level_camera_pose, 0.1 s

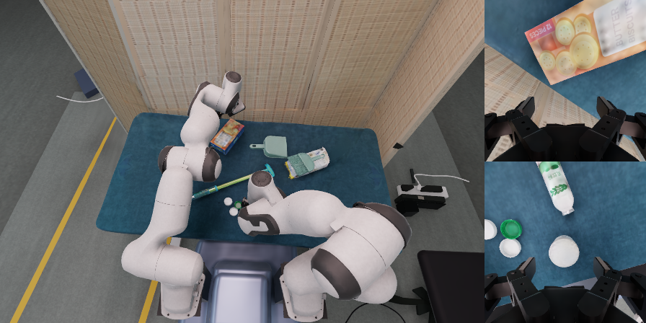R 64 1110 405, 0 100 -1, 92 -1 -38, 78. L -85 1098 968, -15 97 21, -83 0 -56, 85. Camera 1208, 0 86 52, 100 0 0
R516778351500600499592499462078 L479775492485597521417500444085

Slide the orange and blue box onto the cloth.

L479777492485597521417500444085
